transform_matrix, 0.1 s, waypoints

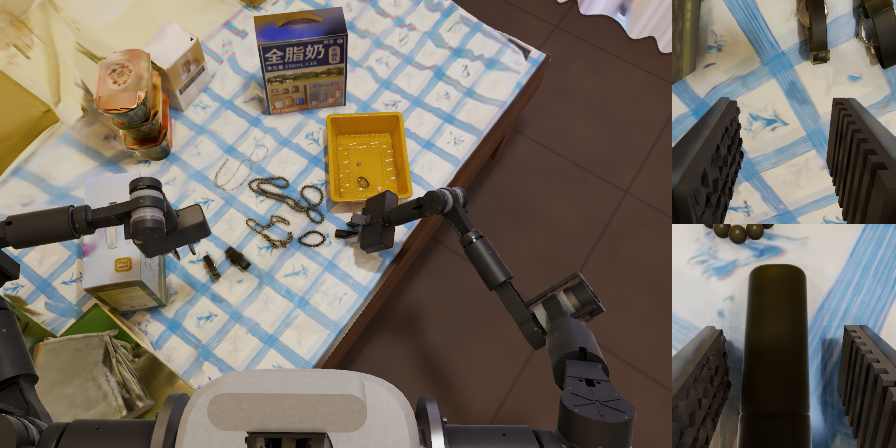R 570 -82 28, 9 64 -77, 99 -13 0, 36. L 438 295 201, -1 0 -100, 41 -91 0, 29. Camera -31 -48 1345, 43 1 -90, 1 -100 0
right matrix: 0.096 0.992 0.086 0.570 0.760 -0.129 0.637 -0.082 0.643 0.004 -0.766 0.028; gripper: 0.036
left matrix: 0.913 0.408 -0.009 0.438 0.408 -0.913 0.001 0.295 -0.008 -0.004 -1.000 0.201; gripper: 0.029

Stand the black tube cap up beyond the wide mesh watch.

right matrix: 0.091 0.993 0.078 0.569 0.758 -0.120 0.642 -0.081 0.646 0.001 -0.763 0.023; gripper: 0.037
left matrix: 0.915 0.404 -0.002 0.439 0.404 -0.915 -0.003 0.292 -0.003 0.002 -1.000 0.202; gripper: 0.031
